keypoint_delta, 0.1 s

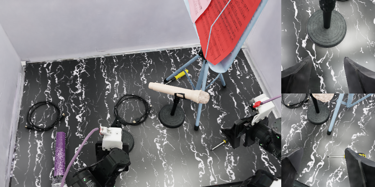R 303 741 392, -47 38 80, 87 3 50, 70. L -83 879 351, 8 53 84, 100 -3 -8, 54. Camera 991, 0 82 57, 100 -1 0

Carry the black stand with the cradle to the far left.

R508506493495520482498515495 L567521515469445534478441519
